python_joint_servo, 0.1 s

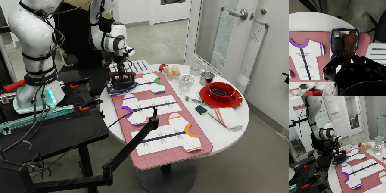R joints 12 41 6 -132 -25 173 52, 448 187 105, 0 2 -100, 17 98 2, 26. Camera -33 -1011 894, 38 71 -59, 88 -47 0
arm.servo_j([0.206, 0.716, 0.099, -2.305, -0.437, 3.011, 0.903])
arm.gripper.move(0.026)

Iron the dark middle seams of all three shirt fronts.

arm.servo_j([0.238, 0.791, 0.070, -2.252, -0.444, 3.032, 0.915])
arm.gripper.move(0.000)
